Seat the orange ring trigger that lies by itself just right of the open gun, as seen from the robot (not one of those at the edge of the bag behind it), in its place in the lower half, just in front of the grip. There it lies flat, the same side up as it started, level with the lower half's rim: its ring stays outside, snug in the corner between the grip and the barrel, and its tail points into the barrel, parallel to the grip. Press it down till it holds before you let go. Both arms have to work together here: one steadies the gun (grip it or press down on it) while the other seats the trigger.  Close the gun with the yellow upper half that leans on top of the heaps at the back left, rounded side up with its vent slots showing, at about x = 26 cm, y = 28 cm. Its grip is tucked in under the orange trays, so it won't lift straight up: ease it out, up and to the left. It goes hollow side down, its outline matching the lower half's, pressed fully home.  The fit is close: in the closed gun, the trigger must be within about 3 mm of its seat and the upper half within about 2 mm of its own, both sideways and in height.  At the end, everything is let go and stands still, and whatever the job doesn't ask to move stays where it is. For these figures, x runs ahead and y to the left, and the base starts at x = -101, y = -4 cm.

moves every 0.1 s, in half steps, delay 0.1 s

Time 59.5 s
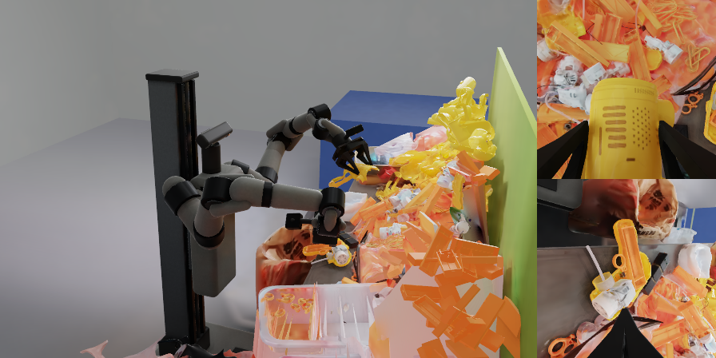C520 R541679635500567574513427567000e471635604 L577652692551558437416519449055e514652786

L472522470504508505490
L461528458503510507490
L450534447506512510490
L472524469505508507490
L472518470503506507490e536548461
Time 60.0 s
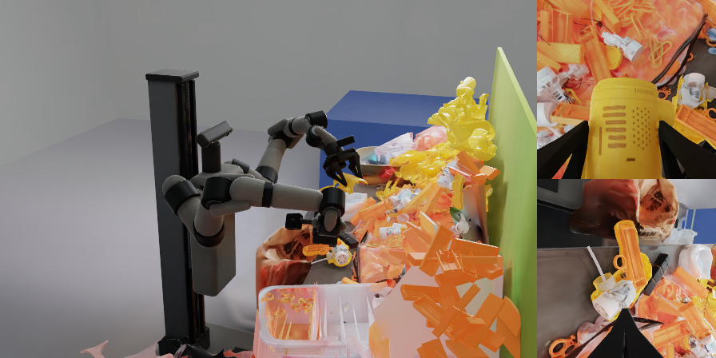C520 R541679635499567574514427567000e471635604 L568659684542563434411516458055e517651783

R502496499 L458522457504508509490e552586439
L446552443506512519490e547560448
L453566450506512524490e527522471
L462556457507510521490
R497496499 L468524459505508511490
